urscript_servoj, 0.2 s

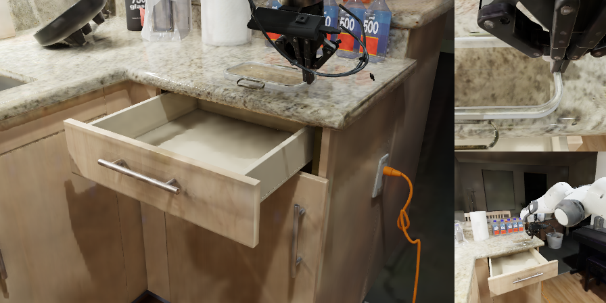R joints 15 58 -27 -61 28 132 -5, 854 -12 44, 32 -2 -95, -10 -99 -2, 4. Camera -39 -345 328, 78 46 -43, 51 -86 0
servoj([0.2703, 1.0143, -0.4769, -1.0586, 0.4961, 2.3005, -0.0890])
rq_move(245)

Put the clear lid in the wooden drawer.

servoj([0.2767, 0.9899, -0.4895, -1.0577, 0.4820, 2.2675, -0.0910])
rq_move(254)
